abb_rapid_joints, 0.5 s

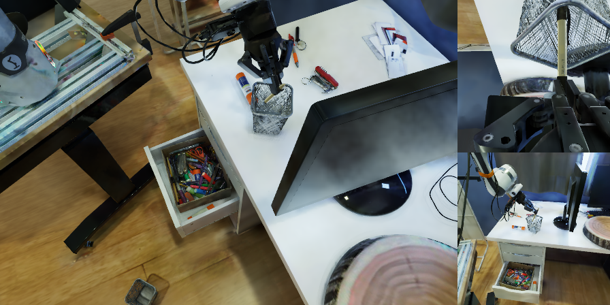R joints 44 25 3 -124 -82 135 137, 492 346 162, 69 -27 -68, 34 94 -2, 10. Camera 692 -46 666, -30 35 -89, 75 66 0
MoveAbsJ [43.6,25.0,3.2,-124.3,-82.3,135.2,136.6], vmax, fine, tool0;
g_MoveTo 10.0;

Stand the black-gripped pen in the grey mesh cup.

MoveAbsJ [44.0,31.5,2.8,-120.3,-86.2,135.3,142.1], vmax, fine, tool0;
g_MoveTo 0.0;
